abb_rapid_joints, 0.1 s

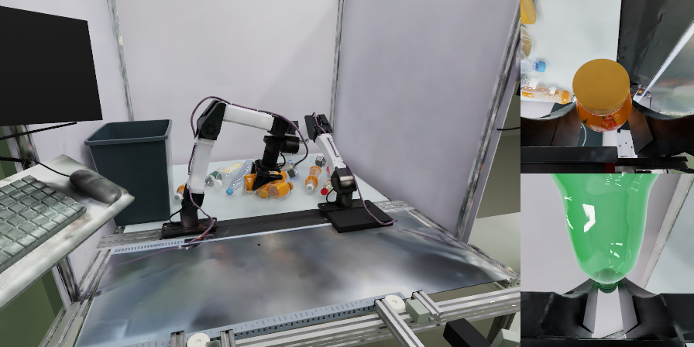R joints 3 148 114 17 10 92, 716 -257 123, 95 -12 -28, -28 2 -96, 28. L joints -83 107 90 -84 -8 9, 62 48 140, 11 22 -97, -99 4 -10, 63. Camera -994 251 608, 91 -19 -37, -22 -98 -2
T_ROB_R: MoveAbsJ [3.5,148.0,114.1,16.9,10.2,92.4], vmax, fine, tool0;
T_ROB_R: g_MoveTo 28.0;
T_ROB_L: MoveAbsJ [-82.8,107.4,89.6,-84.4,-7.7,8.5], vmax, fine, tool0;
T_ROB_L: g_MoveTo 63.4;

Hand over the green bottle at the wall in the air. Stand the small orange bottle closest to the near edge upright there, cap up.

T_ROB_R: MoveAbsJ [3.4,148.0,114.3,17.1,10.1,92.3], vmax, fine, tool0;
T_ROB_R: g_MoveTo 0.0;
T_ROB_L: MoveAbsJ [-80.8,105.3,87.5,-81.4,-5.4,10.6], vmax, fine, tool0;
T_ROB_L: g_MoveTo 23.2;
